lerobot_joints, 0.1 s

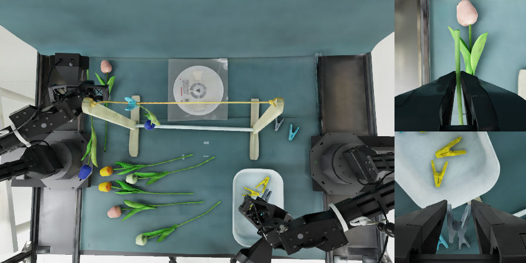R joints 27 -6 16 -6 80 -36, -123 -168 207, 11 6 -99, 47 88 11, 21. L joints 35 -29 45 34 64 -67, 222 334 190, 53 13 -84, 2 -99 -14, 2. Camera 7 -20 975, 10 4 -99, 1 -100 -3
{"right_j1.pos": 26.8, "right_j2.pos": -6.4, "right_j3.pos": 16.1, "right_j4.pos": -6.0, "right_j5.pos": 79.6, "right_j6.pos": -35.8, "right_grip.pos": 34, "left_j1.pos": 35.1, "left_j2.pos": -28.6, "left_j3.pos": 45.1, "left_j4.pos": 34.1, "left_j5.pos": 63.9, "left_j6.pos": -66.8, "left_grip.pos": 4}

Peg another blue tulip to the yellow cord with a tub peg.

{"right_j1.pos": 19.2, "right_j2.pos": -11.4, "right_j3.pos": 11.6, "right_j4.pos": -3.6, "right_j5.pos": 77.2, "right_j6.pos": -37.8, "right_grip.pos": 29, "left_j1.pos": 21.5, "left_j2.pos": -37.1, "left_j3.pos": 43.0, "left_j4.pos": 42.3, "left_j5.pos": 83.0, "left_j6.pos": -74.8, "left_grip.pos": 0}
